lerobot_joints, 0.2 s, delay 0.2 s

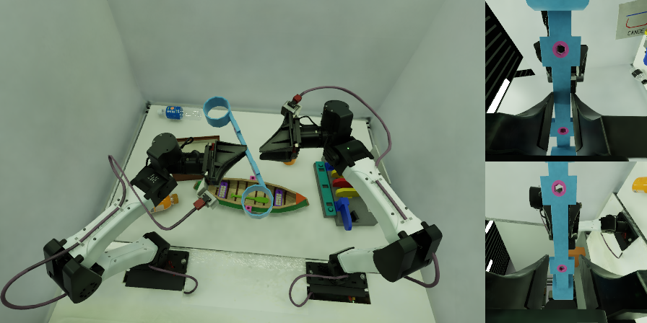R joints 25 77 78 -13 -68 67, 205 -18 414, -7 99 -7, 20 -6 -98, 43. L joints -32 53 51 7 58 99, 195 40 413, 1 -100 5, 22 -5 -97, 24. Camera -195 21 944, 56 2 -83, 7 -100 2
{"right_j1.pos": 25.4, "right_j2.pos": 76.8, "right_j3.pos": 78.4, "right_j4.pos": -13.1, "right_j5.pos": -67.9, "right_j6.pos": 67.5, "right_grip.pos": 49, "left_j1.pos": -31.9, "left_j2.pos": 53.0, "left_j3.pos": 51.2, "left_j4.pos": 6.9, "left_j5.pos": 57.7, "left_j6.pos": 98.8, "left_grip.pos": 27}

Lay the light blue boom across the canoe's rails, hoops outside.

{"right_j1.pos": 25.4, "right_j2.pos": 76.8, "right_j3.pos": 78.4, "right_j4.pos": -13.1, "right_j5.pos": -67.9, "right_j6.pos": 67.5, "right_grip.pos": 50, "left_j1.pos": -32.2, "left_j2.pos": 53.0, "left_j3.pos": 51.1, "left_j4.pos": 6.4, "left_j5.pos": 57.3, "left_j6.pos": 98.7, "left_grip.pos": 0}
